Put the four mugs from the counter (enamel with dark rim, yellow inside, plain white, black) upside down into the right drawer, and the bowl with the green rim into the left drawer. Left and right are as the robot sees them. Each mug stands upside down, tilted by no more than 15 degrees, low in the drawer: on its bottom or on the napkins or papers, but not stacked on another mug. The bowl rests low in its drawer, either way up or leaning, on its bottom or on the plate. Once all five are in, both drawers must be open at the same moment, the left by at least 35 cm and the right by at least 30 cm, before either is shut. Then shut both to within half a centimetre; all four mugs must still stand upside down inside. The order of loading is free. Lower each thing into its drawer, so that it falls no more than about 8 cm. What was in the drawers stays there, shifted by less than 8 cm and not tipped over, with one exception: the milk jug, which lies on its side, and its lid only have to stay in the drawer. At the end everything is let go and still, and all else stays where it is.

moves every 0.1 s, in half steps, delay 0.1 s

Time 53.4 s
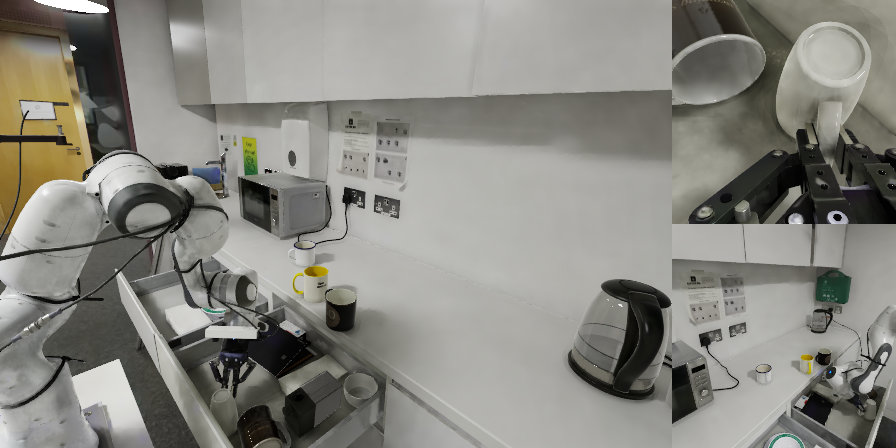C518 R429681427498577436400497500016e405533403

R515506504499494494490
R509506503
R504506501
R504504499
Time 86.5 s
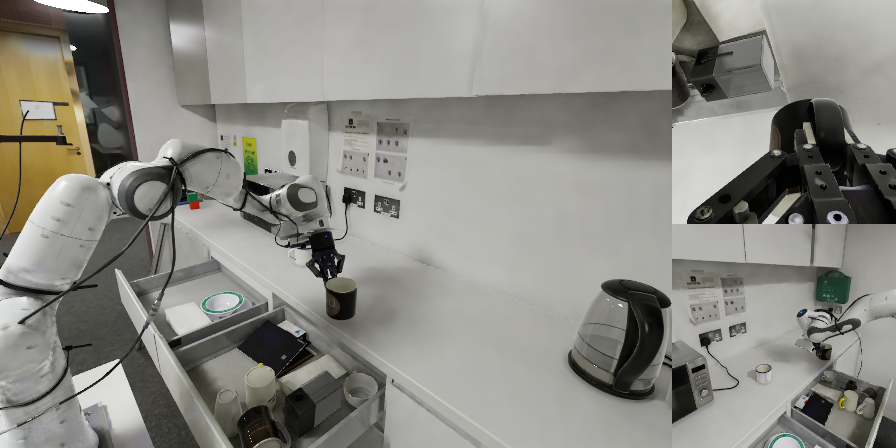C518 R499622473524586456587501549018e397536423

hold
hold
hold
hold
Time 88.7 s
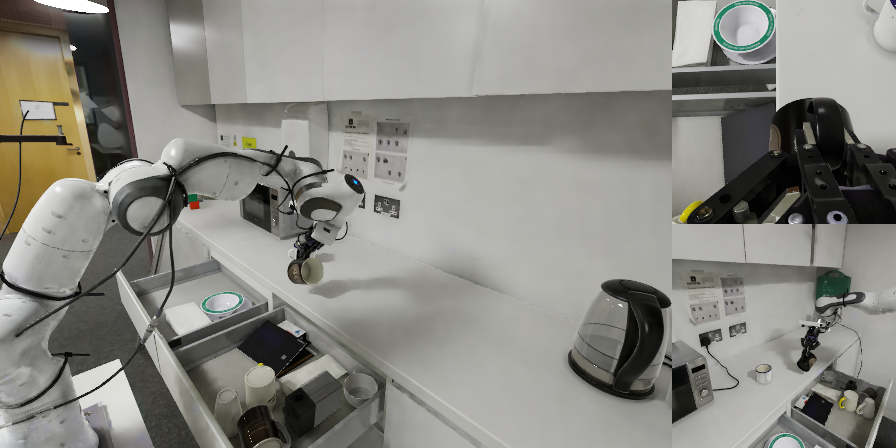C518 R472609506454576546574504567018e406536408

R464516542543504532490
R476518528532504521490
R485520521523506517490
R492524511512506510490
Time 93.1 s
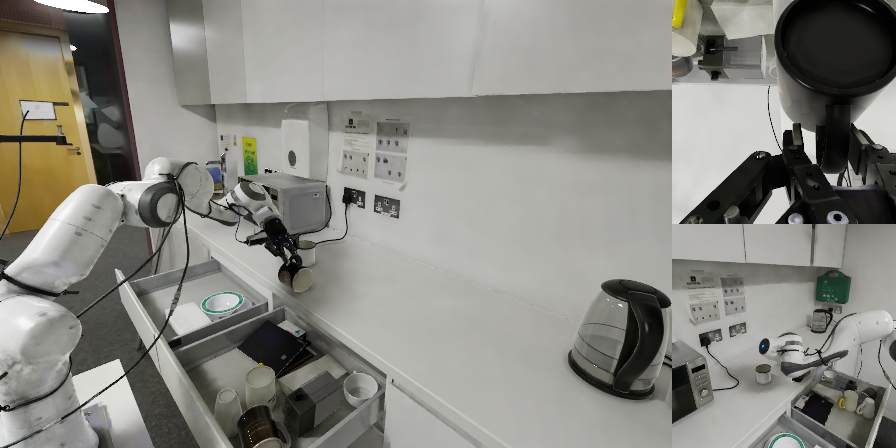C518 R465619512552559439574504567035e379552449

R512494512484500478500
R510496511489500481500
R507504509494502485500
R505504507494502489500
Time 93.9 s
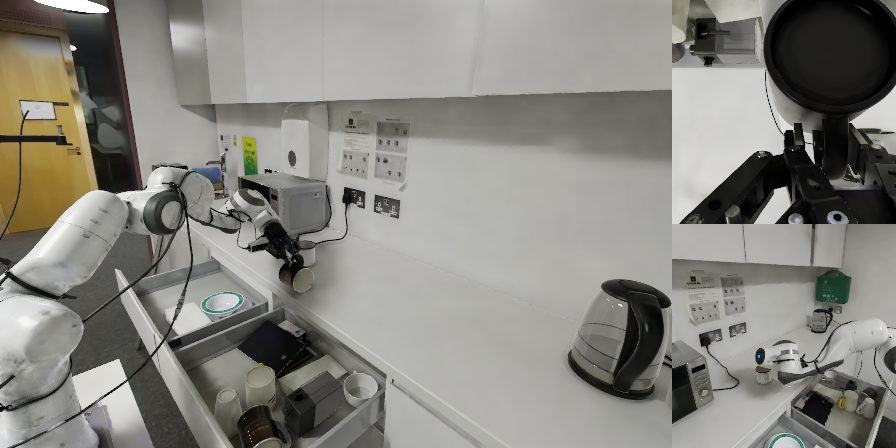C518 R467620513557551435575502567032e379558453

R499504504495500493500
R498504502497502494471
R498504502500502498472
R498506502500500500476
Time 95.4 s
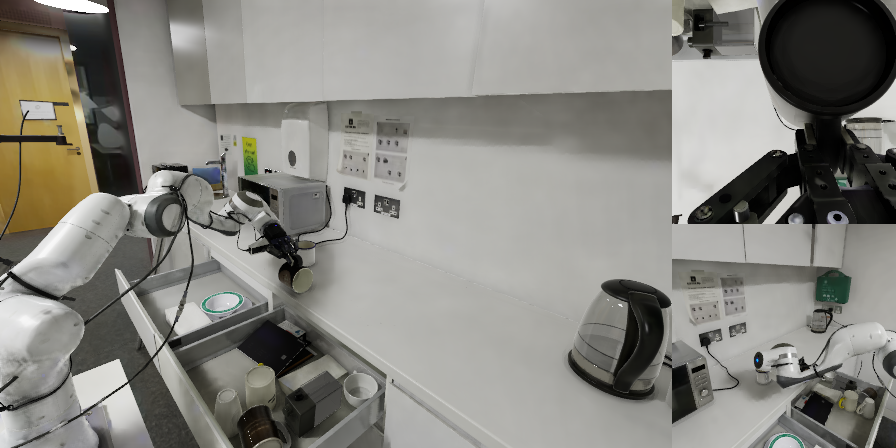C518 R466619513558547433575500566018e378560454

R500452500
R500456500
R500458498
R500458498
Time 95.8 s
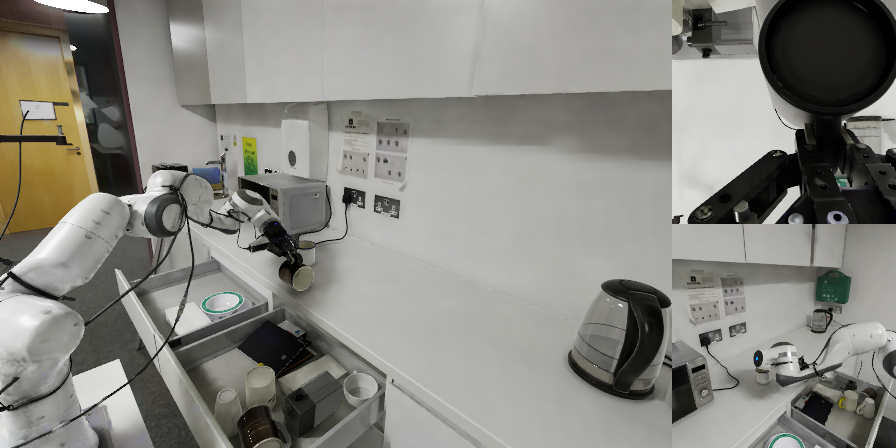C518 R466618514558547434575499566018e378560454

R500462498
R499472496
R499482496
R499494496
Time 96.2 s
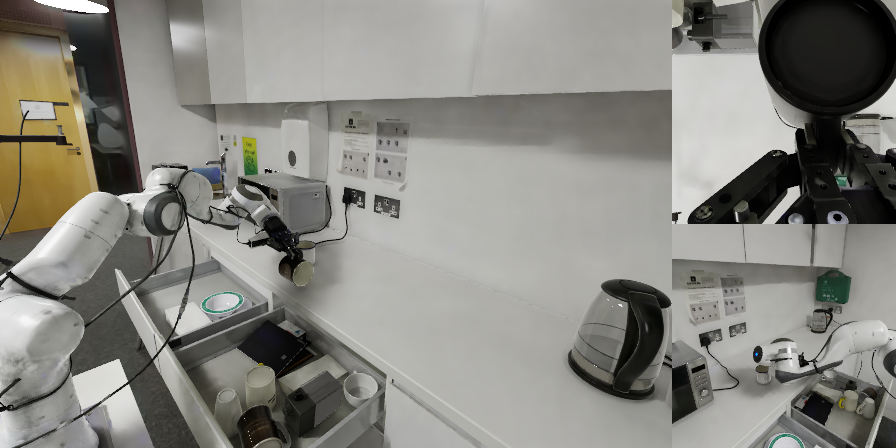C518 R467613514558548434575500566018e378559454

R497502496
R497506496
R497506496
R499504496
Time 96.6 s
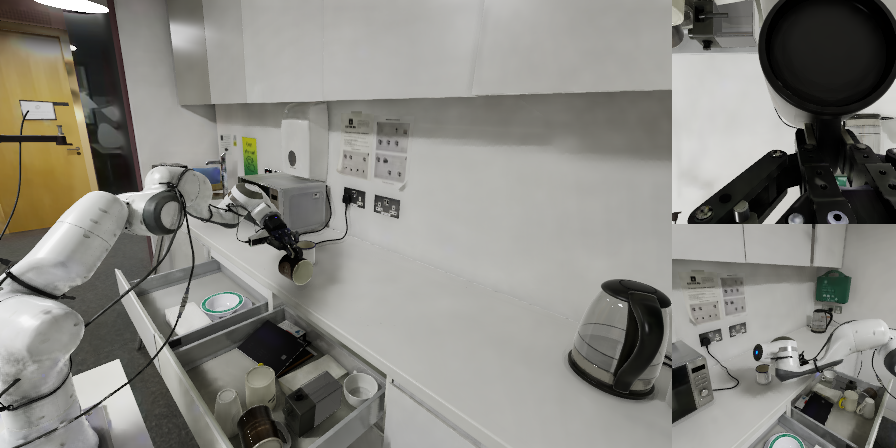C518 R467612514558548434575500566018e378559453

R500502498
hold
hold
hold
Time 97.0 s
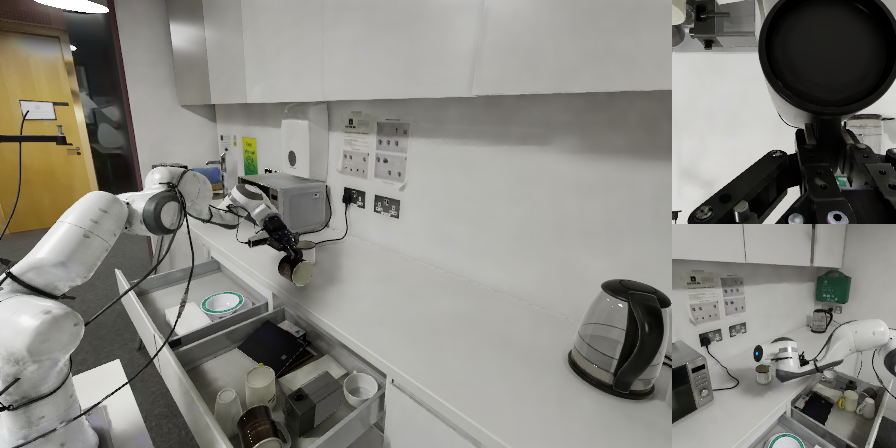C518 R467613513558548434575501566018e378559453

hold
hold
hold
hold
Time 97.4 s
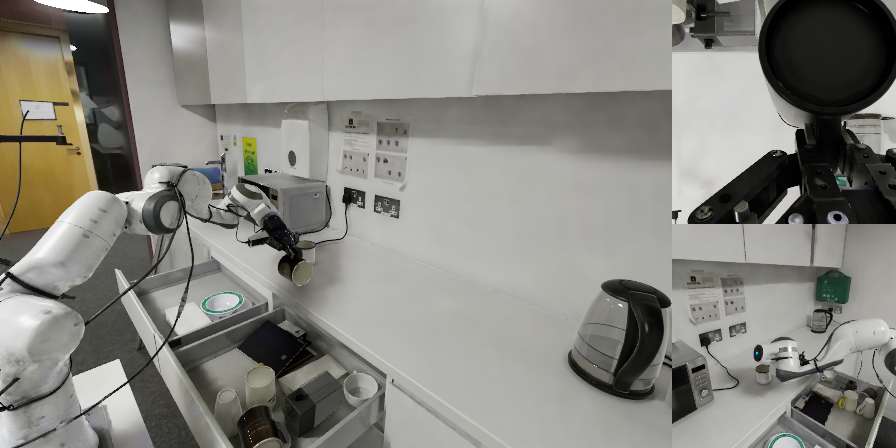C518 R466612513558548434575501566018e377558453

R502504502
R477498469491486534490
R452490437480474568490
R431486405474462595490
R422480387476454609490
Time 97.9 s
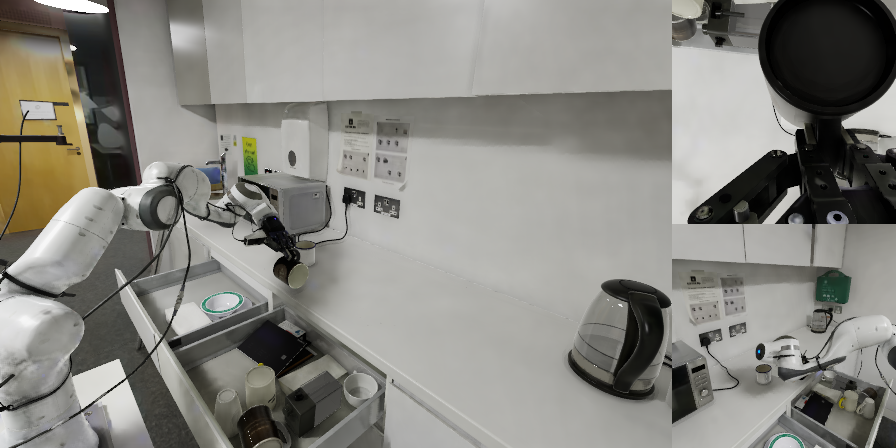C518 R463613509553553434570517569018e377552450

R419494381479446614490
R417512381483440614490
R418536385489434613490
R421554391493430610490
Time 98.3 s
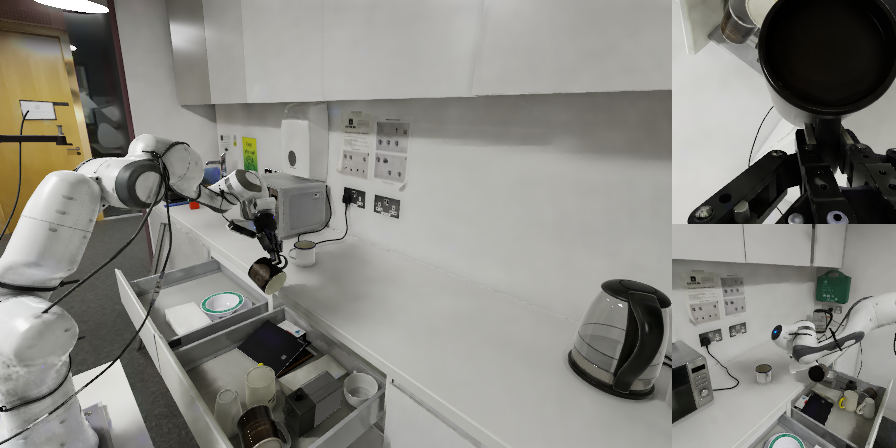C518 R452613494533570437531555578018e377534435

R424564398498428608490
R426564402504426605490
R431566409511428597490
R434566415516430593490
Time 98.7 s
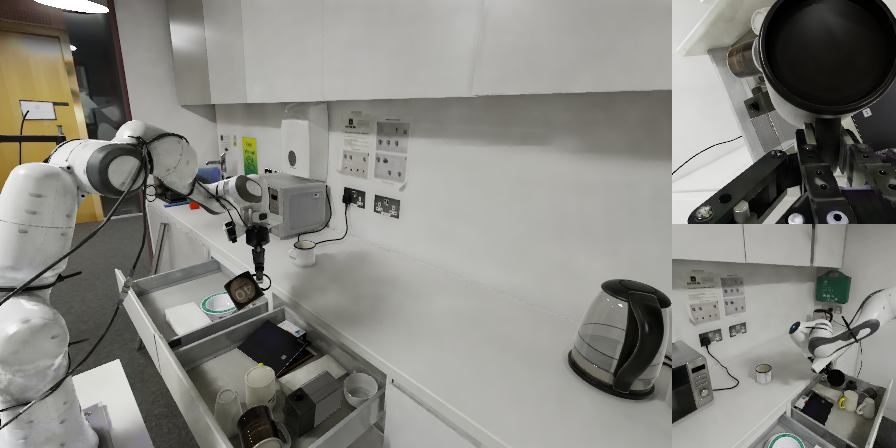C518 R441623479510581443472558577018e377525422

R440574422519434582490
R443580430521440574490
R448590439522448561490
R454598448520456552490
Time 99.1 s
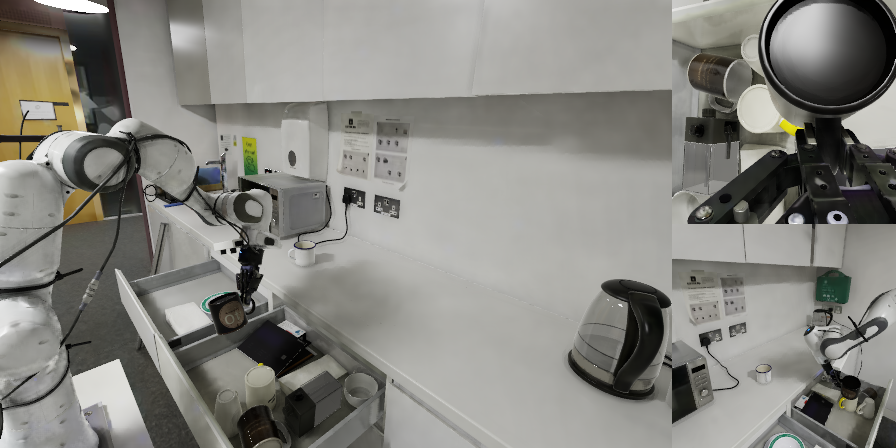C518 R432635466491586449431531565018e377521414

R461608459518464540490
R467614467515472532490
R472620474514476526490
R477626479512480524490
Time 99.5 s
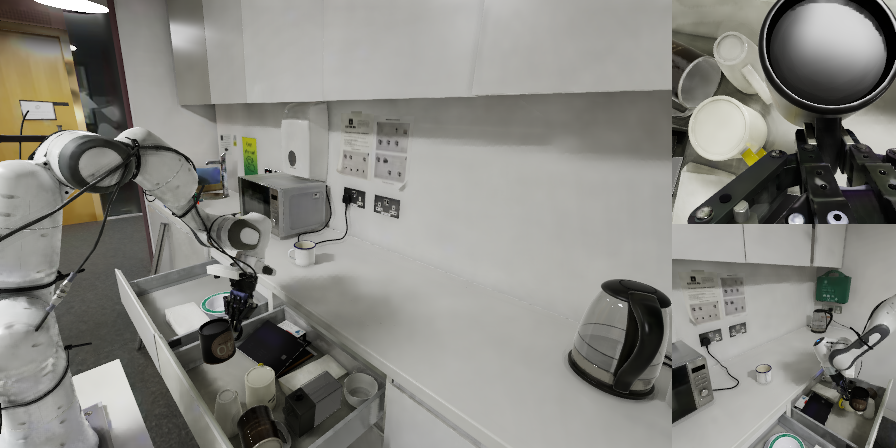C518 R425652456482586453417512554018e379521413

R484622490511484519490
R491616497508490515490
R499598506507494509490
R506582511505494507490
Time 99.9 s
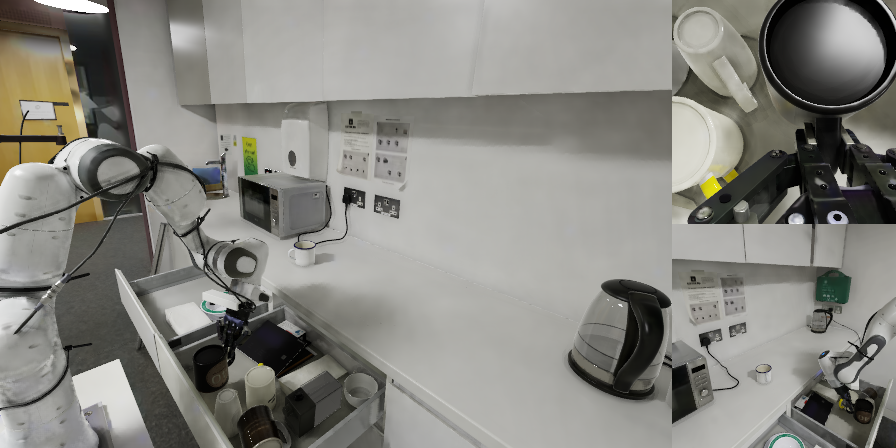C518 R420669451478586455413503549018e384525416

R510566515505494503490
R515556516503494504490
R518548513
R520542513
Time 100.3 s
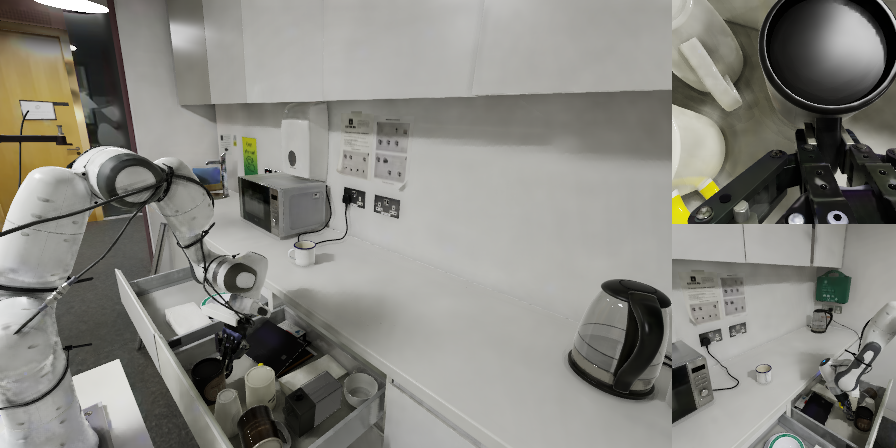C518 R418679450476586456413501549018e389529419

R523530515
R525520516
R527512518
R527508518502494498490
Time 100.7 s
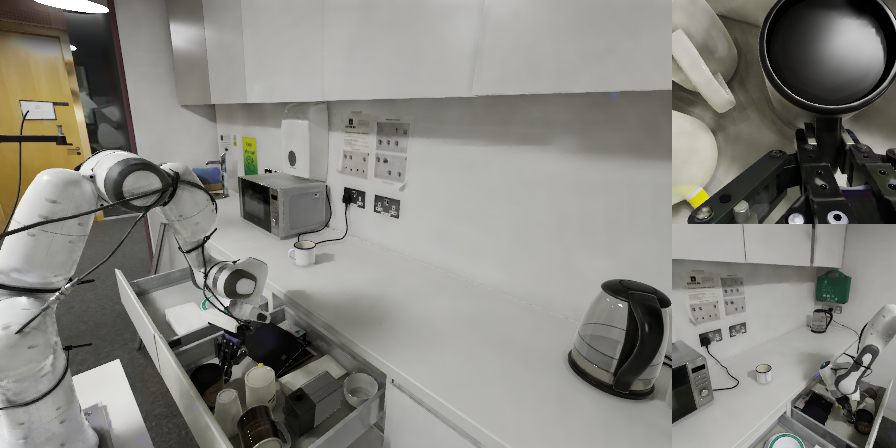C518 R418683450475586456413500549018e390531421

R523506517
R514506512
R505504507
R499502504
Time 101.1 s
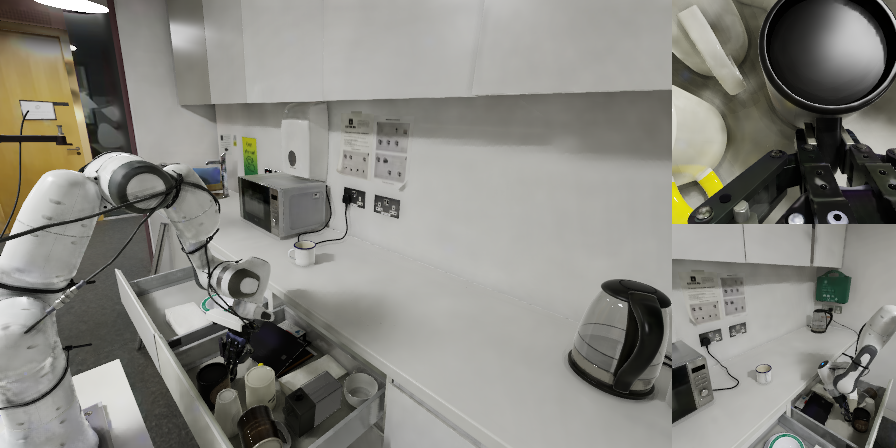C518 R421683452477587456412501547018e392532421

R496502501
R496502501
R496502499
R496502499
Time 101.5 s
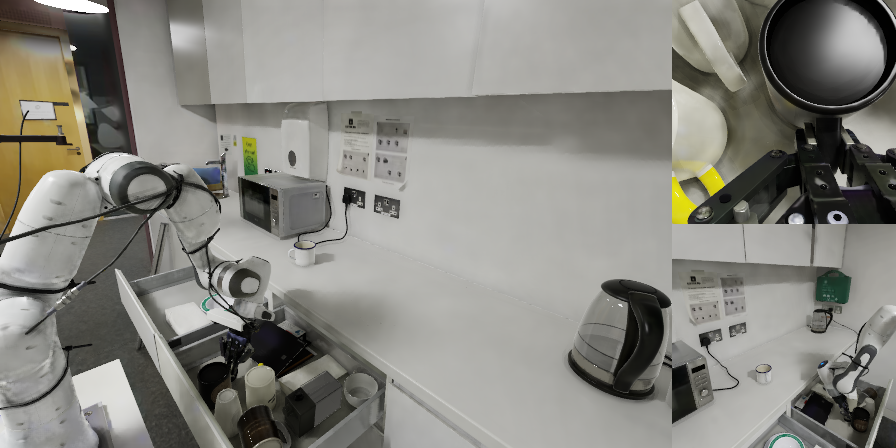C518 R421683452477587456412501547018e392532421

R496502499
R496502499
R496502499
R496502499
R496502499
R496502499500500502525
R496502499500500502525
R498502498500502502525
R500498500500502500516
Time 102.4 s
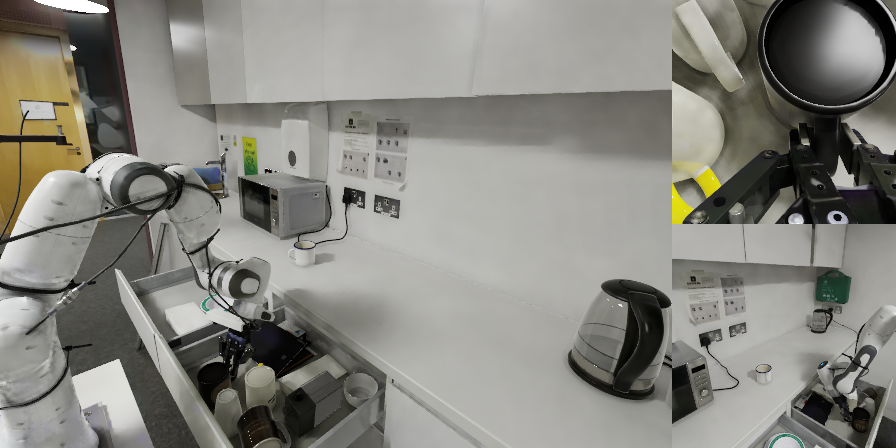C518 R421684452477586456411500546030e392532421

R510458511500502500507
R516420524
R514370524
R509334521504502497500
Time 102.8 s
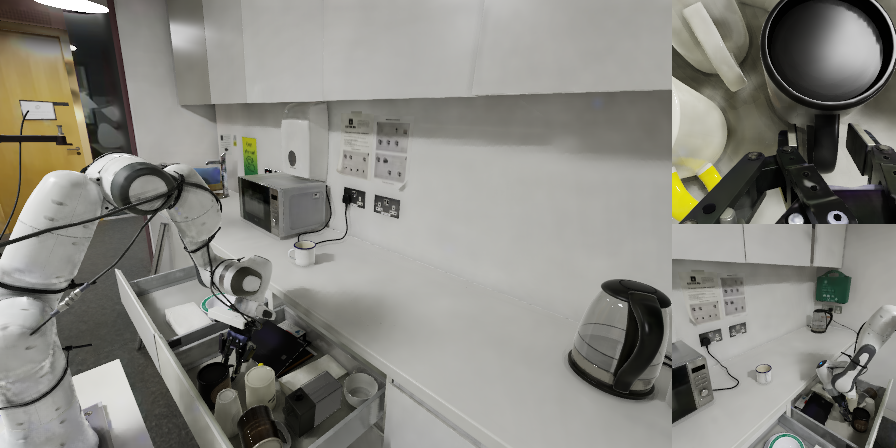C518 R422681453476586454411500547042e391531421

R507326533507506491500
R507334547510508484500
R513366583516514475500
R519396612519520467500
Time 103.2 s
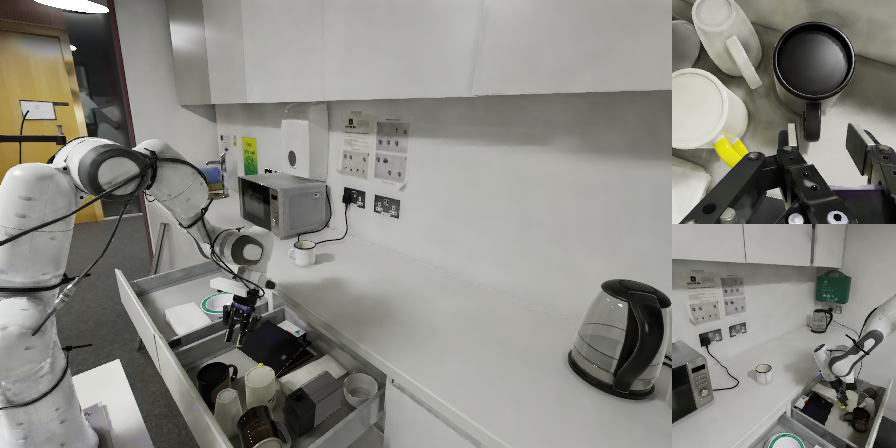C518 R425658460480588457412503548042e383523415

R523422638523526462500
R528436656524530460500
R534446667528532457505
R541448672530532455505
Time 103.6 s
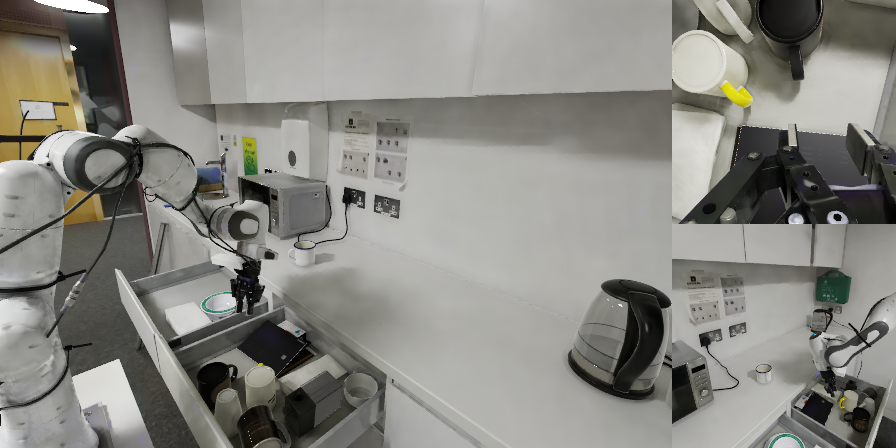C518 R430645479492595469419512558042e378521413

R547452673531530455500
R549454675532530457500
R551454676534530458500
R553454676534532458500
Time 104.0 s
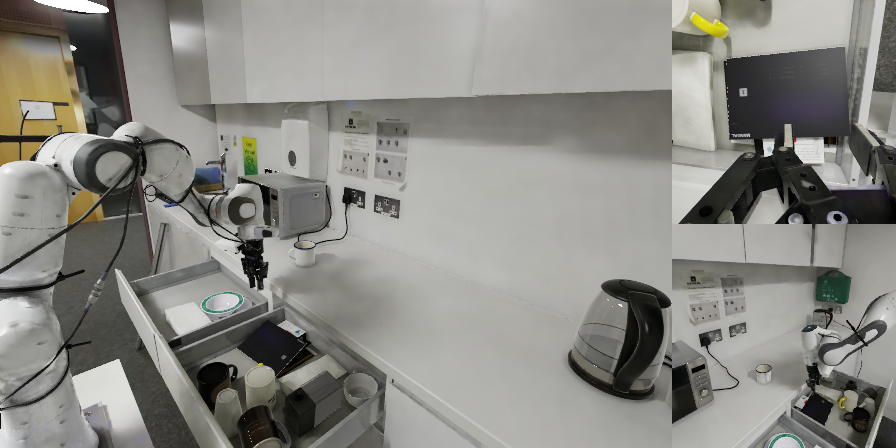C518 R435637503509598484432517571047e377522417

R554454678536532460500
R554452680539530462500
R554452682541530463500
R554450682541530463500
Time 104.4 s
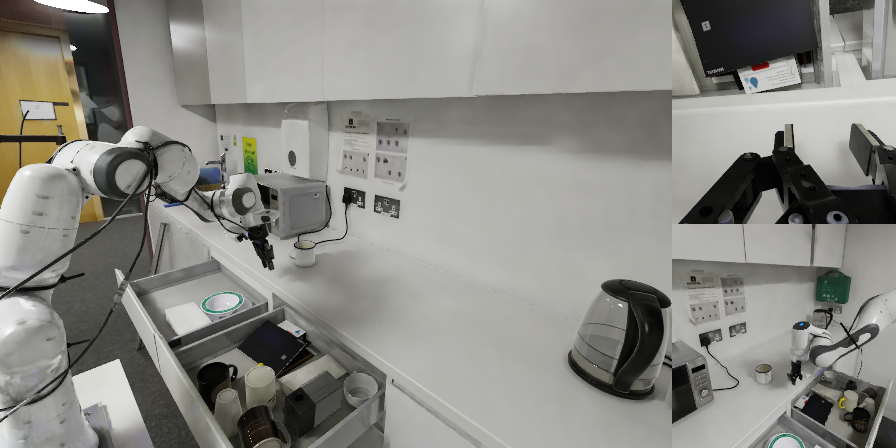C518 R442630527525597499447515584047e378527425

R555450684543528465505
R553448688543528465505
R538462640532520473500
R522478594522512483500
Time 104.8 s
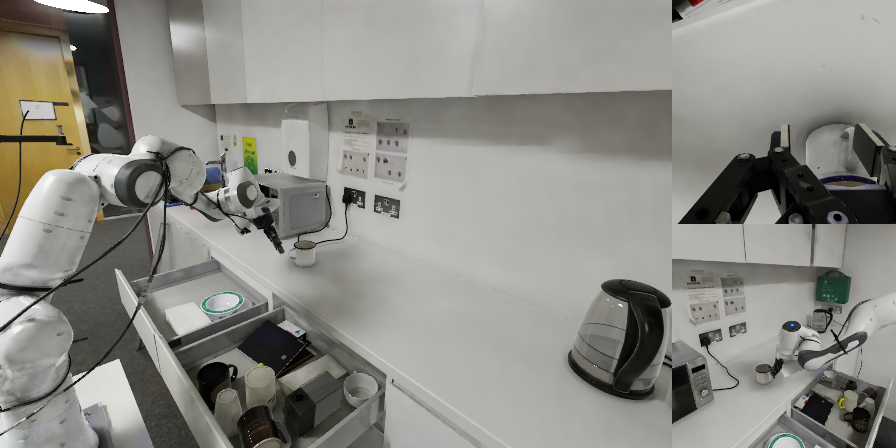C518 R449623550541590512461505592052e380534434

R512488553512504488500
R509488531507502493500
R505486521505500493500
R501486518505500493500
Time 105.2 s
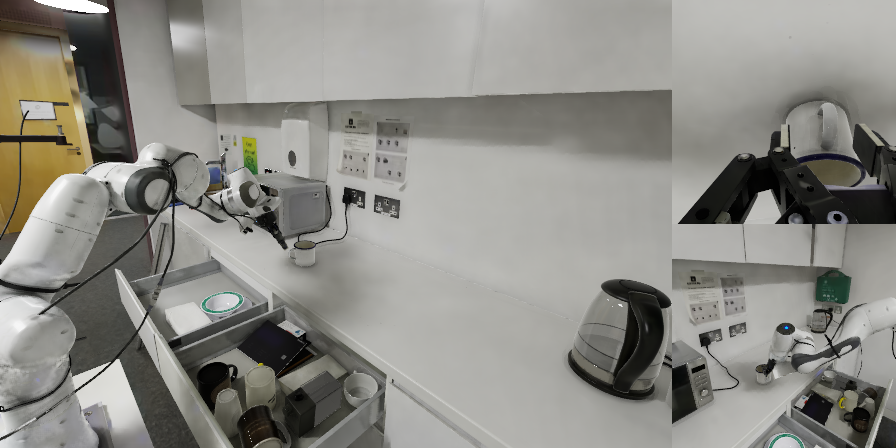C518 R452622557544588515465501594052e380539439

R496488515505500493500
R496494511
R497500505
hold
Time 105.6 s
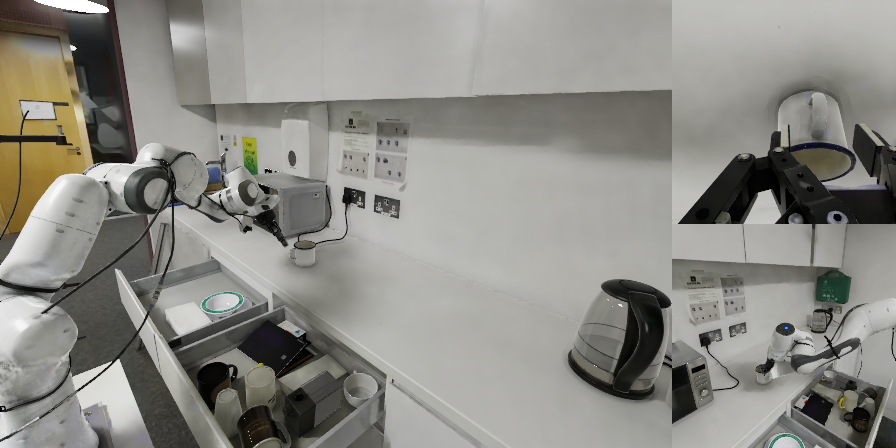C518 R451620560547587517465500594052e379539439

R502502498
R501502496
hold
hold
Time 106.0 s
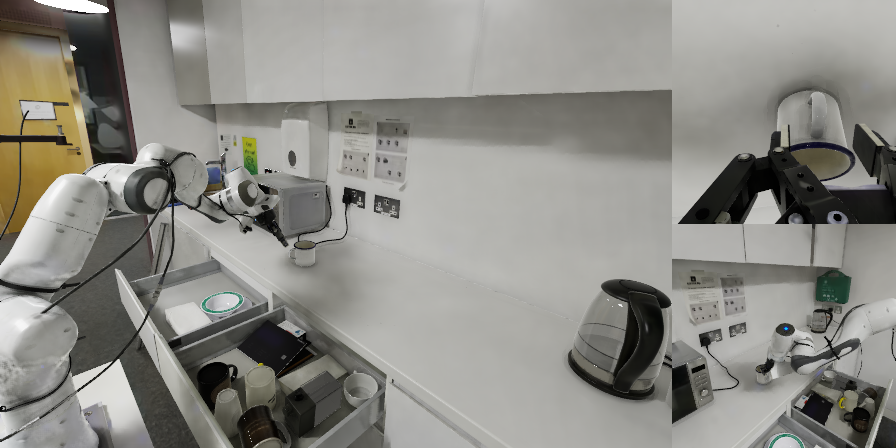C518 R451621560547586517465500594052e379539440

hold
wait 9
R511526506500502502494
R524554512500504502494
R533574519500506502492
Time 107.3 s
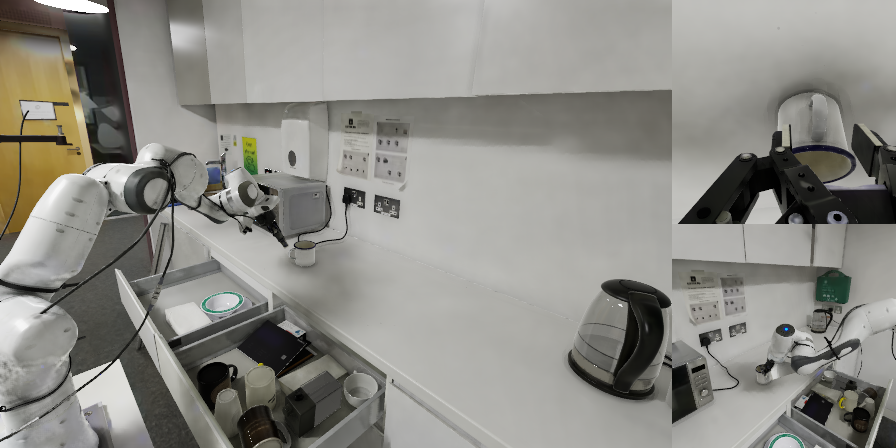C518 R451622559547586517465500594048e379540440

R543584528
R543570532
R543552532
R533528529502502498495
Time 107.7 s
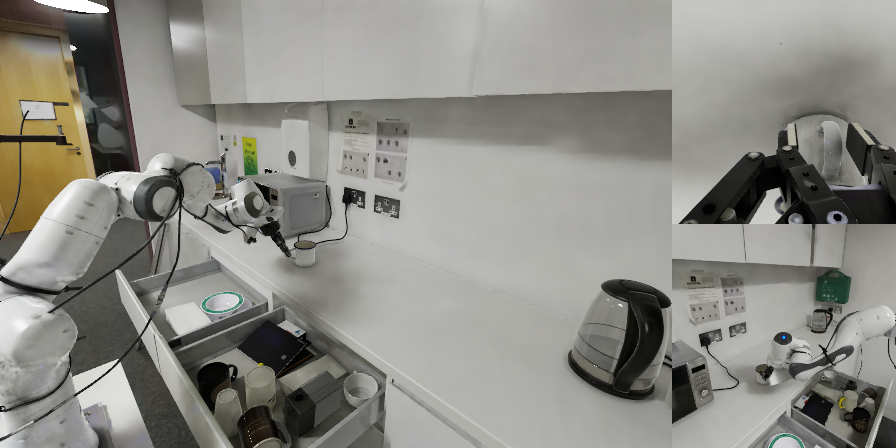C518 R455633560546587516467500595042e382545443

R524512525502502498495
R517502522500500498492
R513500518
R512500514500500498491
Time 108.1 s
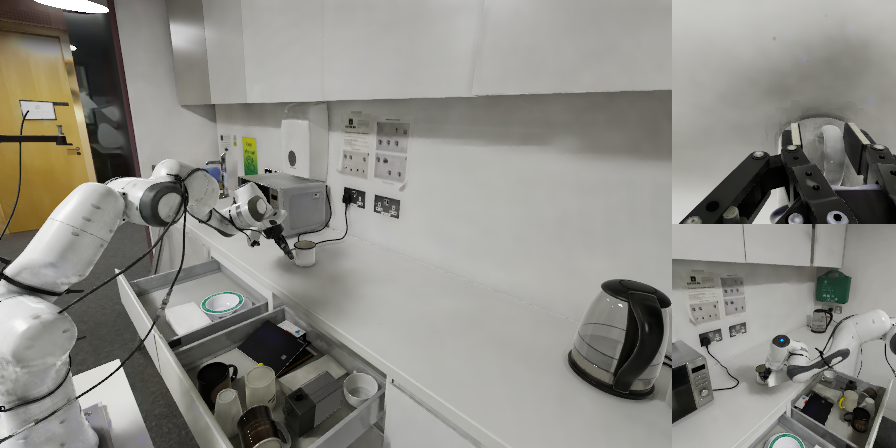C518 R457635562547587516468500595035e383549445

R510502513500500498495
R509504509498500498468
R507504505498500498472
R504502501498500498475
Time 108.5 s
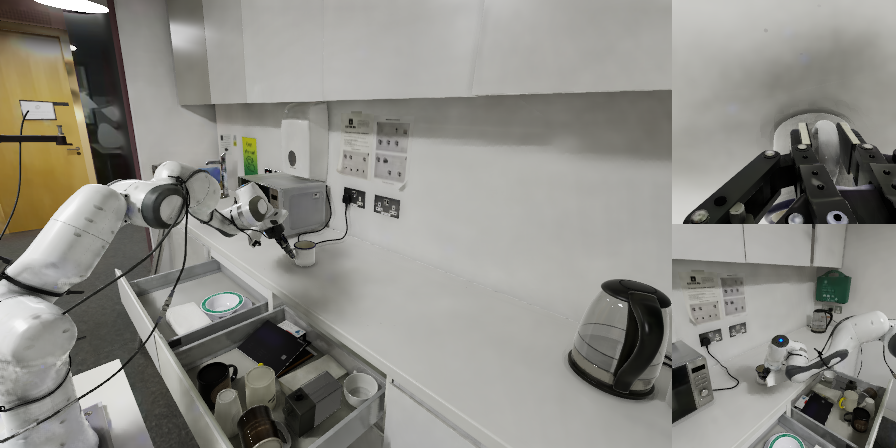C518 R458636563547587517468499595020e384550446

R502498500498500498485
R498498498498500500486
R497498496498500500486
R497498496498500500486
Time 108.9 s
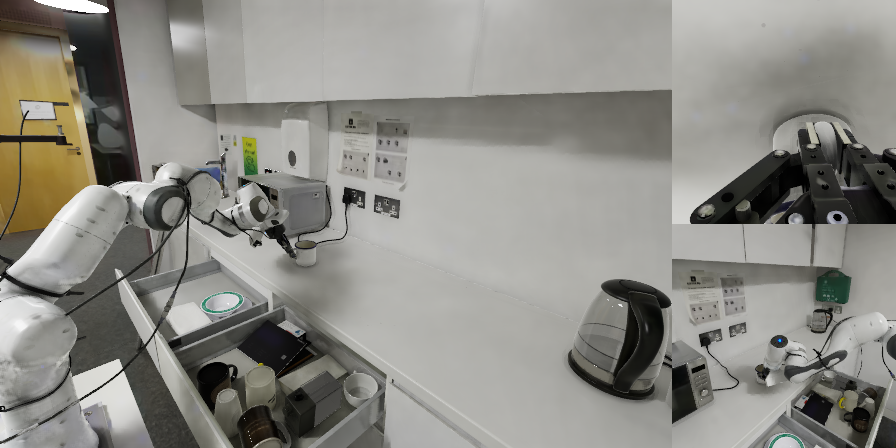C518 R459636564547587516468500595014e384551446

R497498496
hold
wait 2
R498464498
R496428499
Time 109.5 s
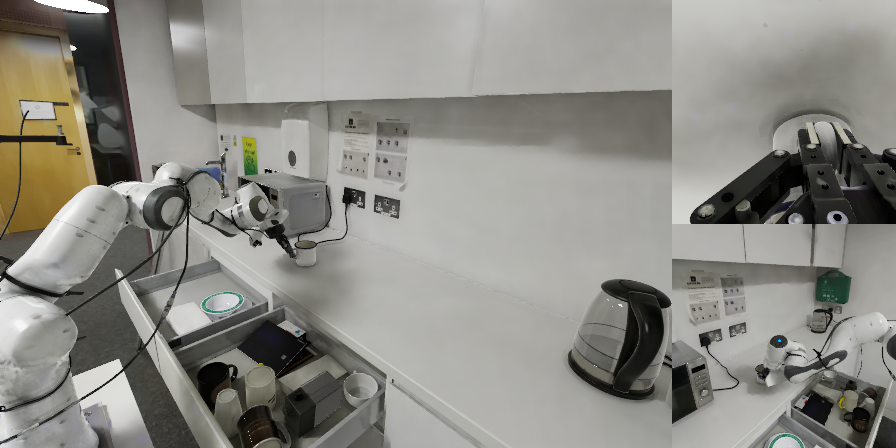C518 R459636563548587515468501595014e384551446

R496430499
R492444499
R490470498
R490490498
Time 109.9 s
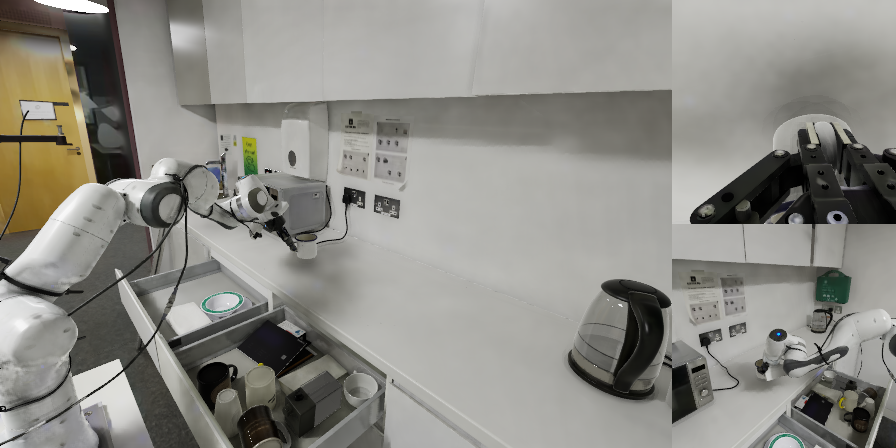C518 R460627563549586515468502595014e383549446

R490498498
R490498500
R492496499
R493496497
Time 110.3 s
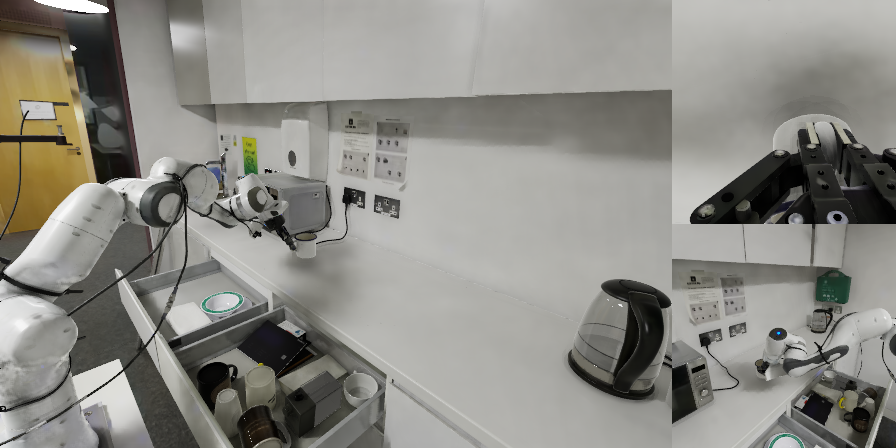C518 R459627564548586515468501595014e383549446

R495496497
R499496496
R499498494
R501500494
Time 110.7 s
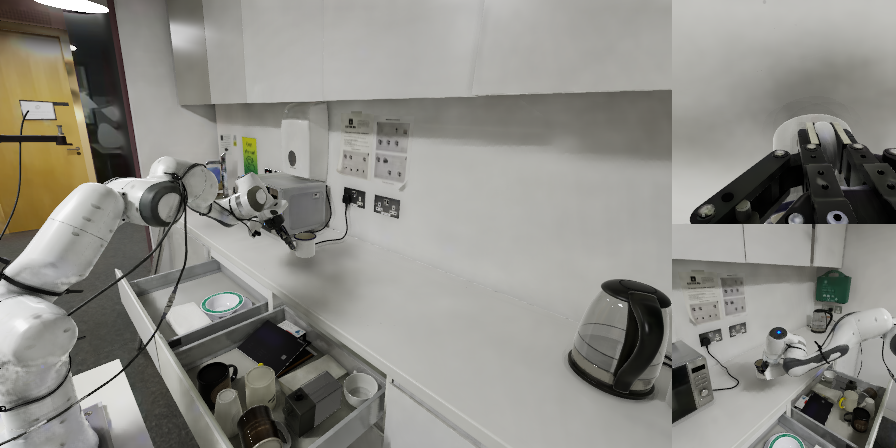C518 R459627564548587515468501595014e383549445

R501502494
hold
hold
hold
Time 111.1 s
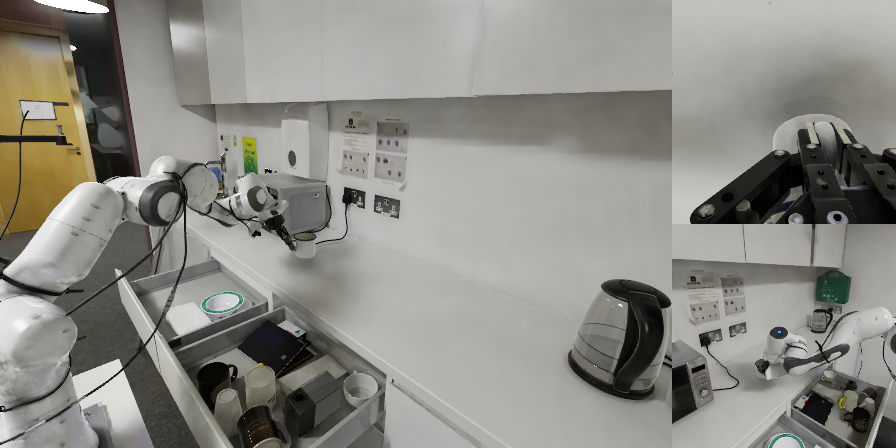C518 R459627563547587515468501595014e383548445

hold
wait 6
R508454472517512522490
R513408441533526543490
R523380412544538562490
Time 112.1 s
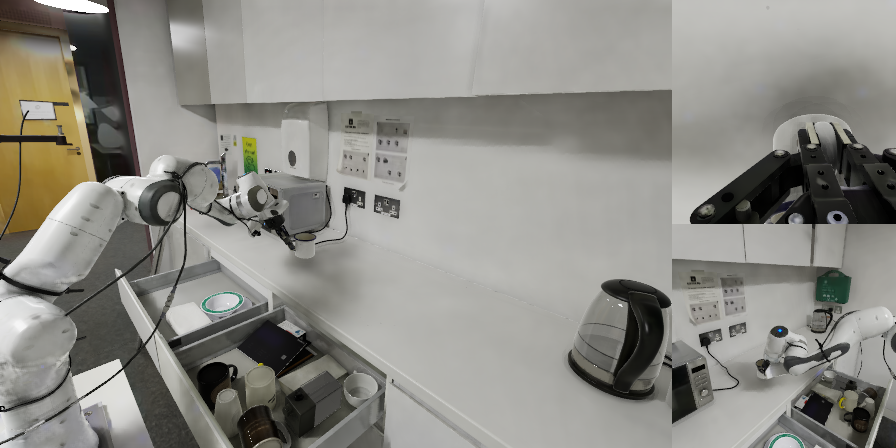C518 R458625562543589517471496596014e384546442

R525370389547544572490
R518400380542546578490
R508436379537548583490
R502466384531546586490
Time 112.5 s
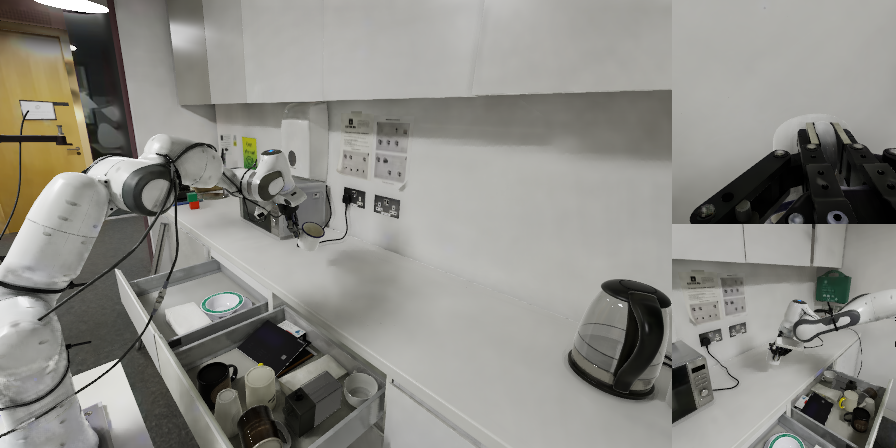C518 R465606548514593533501466594014e389535427

R501480391528546589490
R504496394522546592490
R509508398519544594490
R511528401515542597490
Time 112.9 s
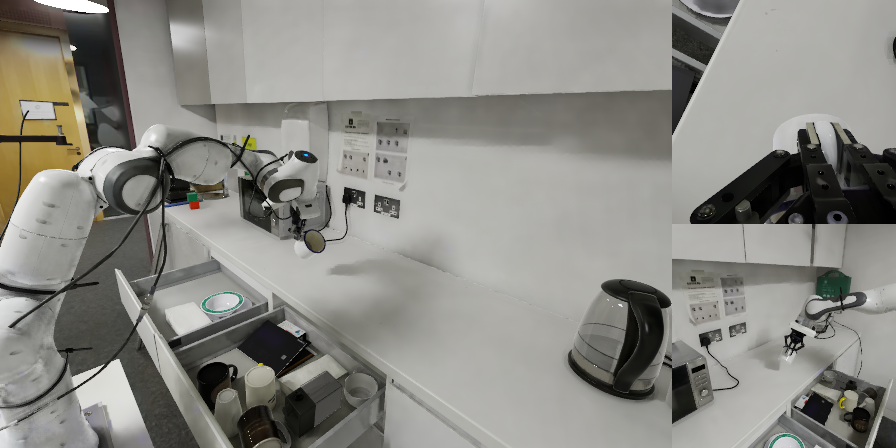C518 R467603530483587547539462584014e394530415

R514546405511540599490
R516552423506534592490
R517554439505528582490
R515544465502520562490
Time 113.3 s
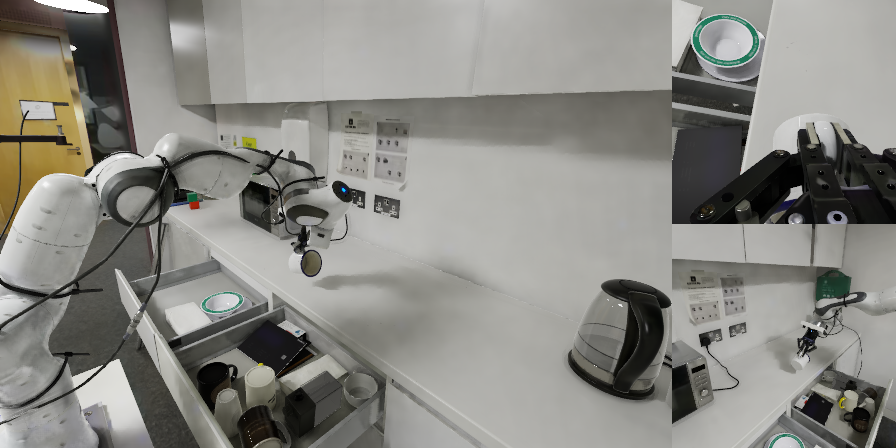C518 R468609513456570557567483572014e402533408

R512534486501514546490
R511526504501510530490
R508524513501506520490
R508526515500504514490
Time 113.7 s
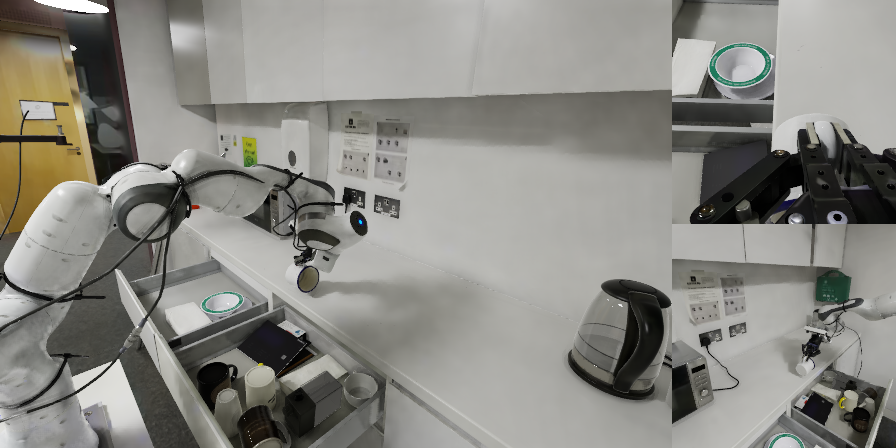C518 R469617508447560560573496568014e408538406

R510530513500504512490
R512522512500504510490
R514514512499504508490
R516506512501504506517
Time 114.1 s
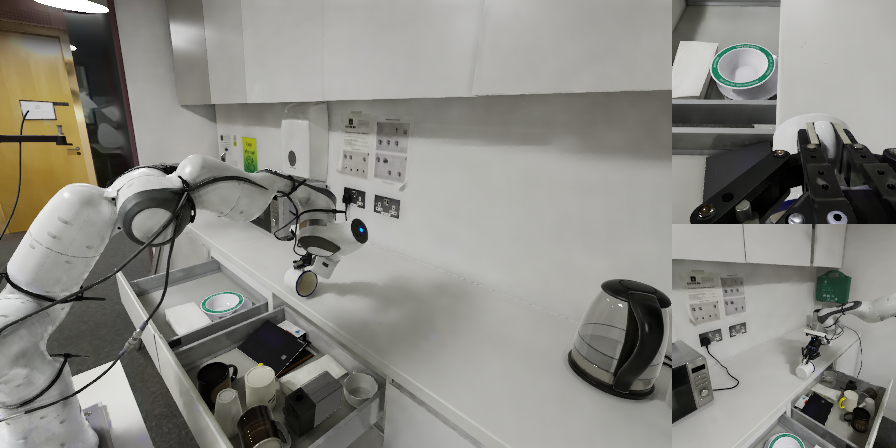C518 R468620508445558560573498568014e410539406

R516502512501504506517
R516502512501504506517
R516504510501504506509
R513502508490504498500
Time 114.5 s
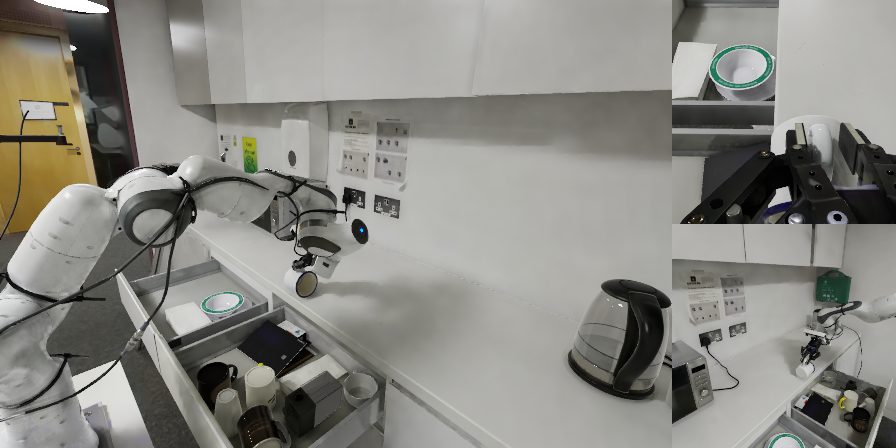C518 R469620509446558561574498568031e410540406

R509496505480502489500
R506494501470500478500
R504494497461500468500
R503494493453500461500
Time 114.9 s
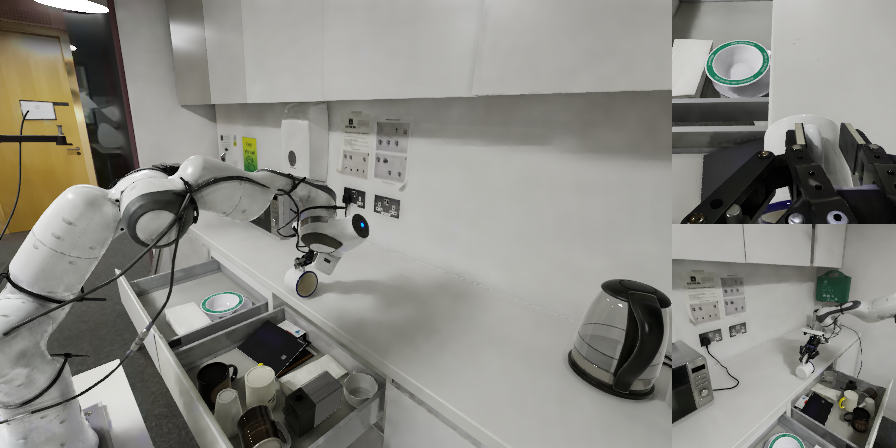C518 R470620510448563558575500567031e410540408

R502494488451500455500
R502494484448500453500
R503496479448500453500
R505498477448502453500
